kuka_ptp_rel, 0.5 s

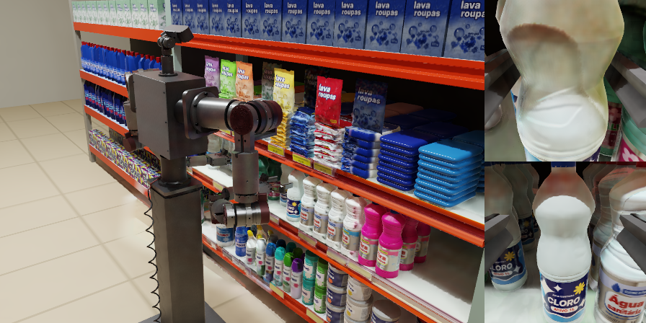R joints 87 -88 -139 -79 86 -62 -71, 347 -214 202, 99 5 -9, 5 -100 -1, 78. L joints 84 88 -25 -68 86 71 -115, 445 203 171, 99 -11 -9, -11 -99 1, 65. Camera -766 -1443 892, 55 76 -34, 81 -59 0

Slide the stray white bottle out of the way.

R: GRIP(78.9)
L: PTP_REL {A1 3.01, A2 -5.41, A3 -0.64, A4 -5.61, A5 0.43, A6 -1.34, A7 -0.89}
L: GRIP(24.9)
